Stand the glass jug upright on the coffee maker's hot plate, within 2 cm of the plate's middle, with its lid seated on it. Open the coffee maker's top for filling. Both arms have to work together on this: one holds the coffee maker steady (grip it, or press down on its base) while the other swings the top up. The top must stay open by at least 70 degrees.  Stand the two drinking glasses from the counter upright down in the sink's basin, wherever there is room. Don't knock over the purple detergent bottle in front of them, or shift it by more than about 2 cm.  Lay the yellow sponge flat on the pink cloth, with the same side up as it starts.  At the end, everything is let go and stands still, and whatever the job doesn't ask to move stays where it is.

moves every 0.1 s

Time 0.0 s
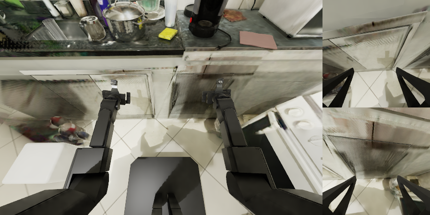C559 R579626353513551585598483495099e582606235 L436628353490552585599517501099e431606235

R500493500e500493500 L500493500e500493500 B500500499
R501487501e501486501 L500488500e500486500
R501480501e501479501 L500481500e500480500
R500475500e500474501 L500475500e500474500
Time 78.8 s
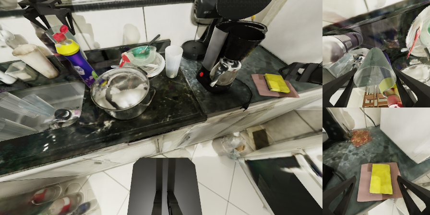C560 R645581344514557581599500484099e633567228 L399555370499600497600501501084e400494293

L504494505
L505494505
L504495504
L502495503
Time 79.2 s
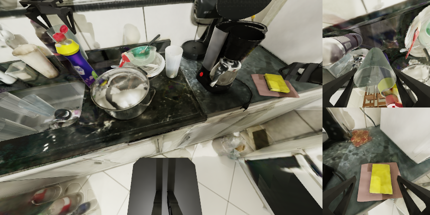C560 R645581344514557581599500484099e633567228 L400554371499600498600501501084e401493293

L500496501
L500497501
L501497501
L501497501
L500498500
hold
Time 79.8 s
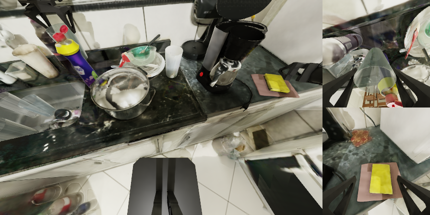C560 R645581344514557581599500484099e633567228 L400554371499600498600501501084e400493293

hold
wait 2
L492500488500497500490
L483500475500493500490
L476501465500493499490
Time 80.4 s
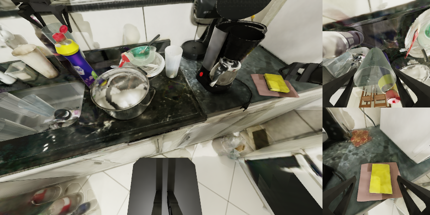C560 R645581344514557581599500484099e633567228 L397552367500600500600500508084e396492289

L481505474499496500490
L485507475498496500490
L487506473498495500490
L480504466499493500490
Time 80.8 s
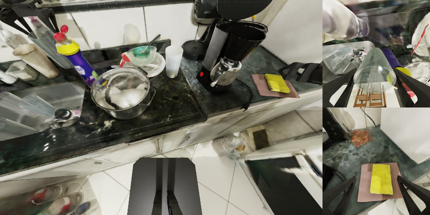C560 R645581344514557581599500483099e633567228 L390552357500600500599500517084e388491280

L482505475499495500490
L484512477498495500490
L483516477498492500490
L477519472499490500490
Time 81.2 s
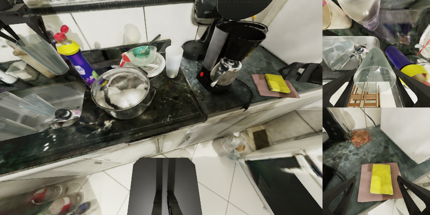C560 R645581344514557581599500483099e633567228 L383555349500600500596500528084e382493272

L474528477499489500490
L479534486498490500490
L483540492497490500490
L489530493496493499490
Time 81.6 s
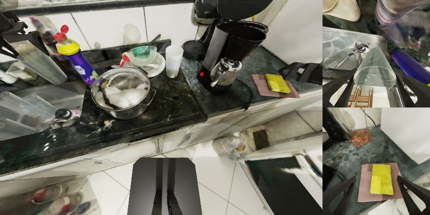C560 R645581344514557581599500484099e633567228 L375566345499600500592500540084e379497270

L487528495497493500490
L486532498499492500490
L485543497497491500490e499524509
L491530496497495499490e499519506
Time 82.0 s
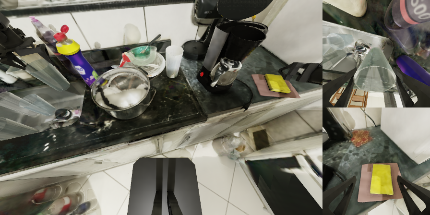C560 R645581344514557581599500484099e633567228 L370577344499600498587501549084e379503272

L495527500499497499490
L495529502501496500490
L494542498498496500490
L497531494497497499490
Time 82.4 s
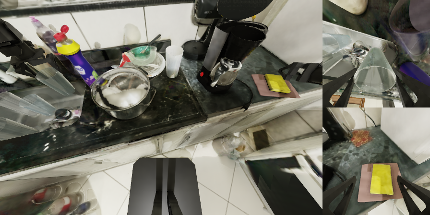C560 R645581344514557581599500484099e633567228 L369588345500600499586501552084e380508275

L496527496
L499530500
L499543496
L500532494496500500490
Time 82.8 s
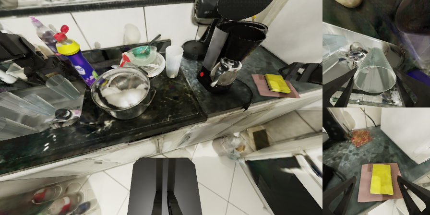C560 R645581344514557581599500484099e633567228 L368600345500600499585501552084e381514278

L498527496
L497527499e502521504
L498535495e502526504
L499533493
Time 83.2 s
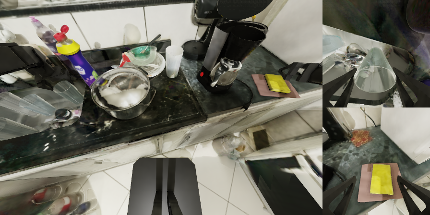C560 R645581344514557581599500484099e633567228 L368610345499600499586501552084e383521280

L498517496
L499512499
L499515497
L499518496
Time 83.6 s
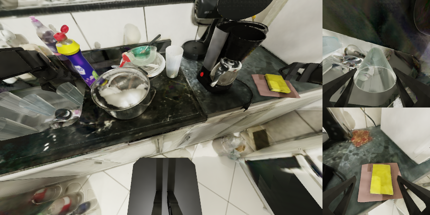C560 R645581344514557581599500484099e633567228 L368613346499600499585501552084e384524282

L499516494
L498511496
L499510496
L499511496
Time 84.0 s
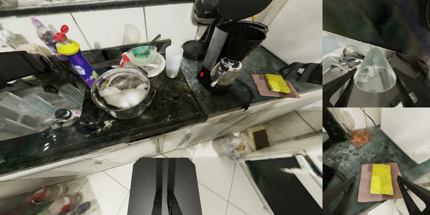C560 R645581344514557581599500484099e633567228 L368616346499600499585501552084e385526283

L500513495
L499512495e500510498
L499508496e499508497
L499506496
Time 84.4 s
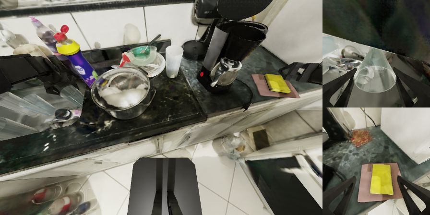C560 R645581344514557581599500484099e633567228 L368619346499600499585501552084e385528283

L499505496
L499505496
L499505496
L500504497
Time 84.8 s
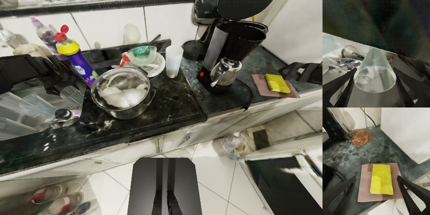C560 R645581344514557581599500484099e633567228 L368619345499600499585501552084e385528283

L500502498
L500502498
L500502498
L501501498
L501501498
L500501498
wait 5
L500501499500500500517
L500501499500500500517
